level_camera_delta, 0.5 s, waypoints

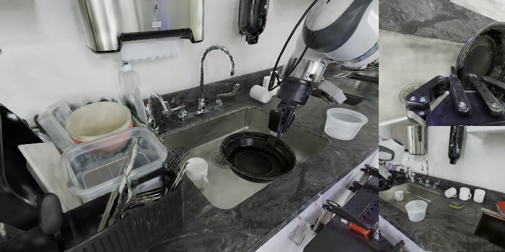R 227 318 444, -32 91 -28, -68 -42 -60, 12. Camera 550, -1 51 86, 100 3 0

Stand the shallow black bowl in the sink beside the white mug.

R530522600500497500488
